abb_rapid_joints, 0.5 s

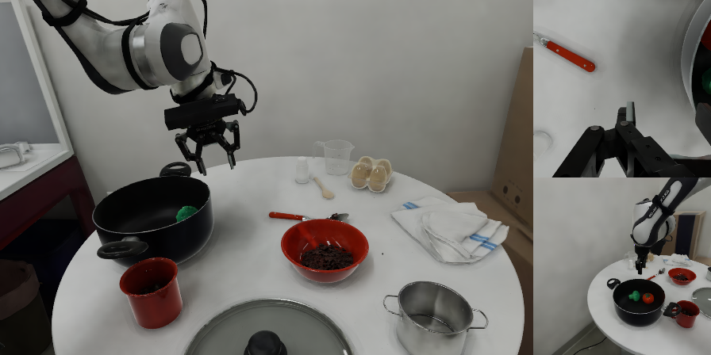R joints 5 40 3 -101 -13 147 -20, 684 87 149, 12 -6 -99, -61 78 -13, 59. Camera 148 -364 453, 77 47 -44, 49 -87 -7
MoveAbsJ [5.0,39.6,3.1,-101.2,-13.0,147.2,-20.5], vmax, fine, tool0;
g_MoveTo 59.0;

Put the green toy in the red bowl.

MoveAbsJ [16.7,32.3,-4.1,-114.0,-11.1,156.1,10.0], vmax, fine, tool0;
g_MoveTo 68.5;
